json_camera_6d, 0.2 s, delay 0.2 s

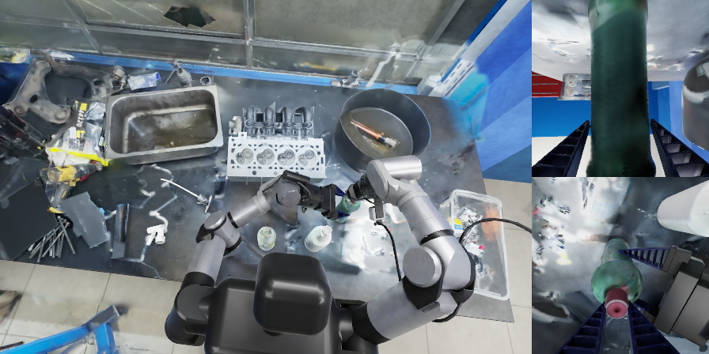R 319 76 983, -1 39 92, -98 17 -9, 24. L 315 112 1064, 86 26 45, 7 -91 40, 71. Camera 1165, 1 -39 -92
{"right": {"position": [0.319, 0.076, 0.983], "rotation": [0.194, 0.903, -0.383, -0.981, 0.174, -0.088], "gripper": 0.024}, "left": {"position": [0.315, 0.112, 1.064], "rotation": [-0.511, 0.312, 0.801, 0.067, -0.914, 0.399], "gripper": 0.071}}

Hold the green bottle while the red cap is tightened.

{"right": {"position": [0.319, 0.078, 0.986], "rotation": [0.055, 0.919, -0.390, -0.998, 0.045, -0.034], "gripper": 0.000}, "left": {"position": [0.315, 0.112, 1.064], "rotation": [-0.510, 0.314, 0.801, 0.066, -0.914, 0.401], "gripper": 0.030}}
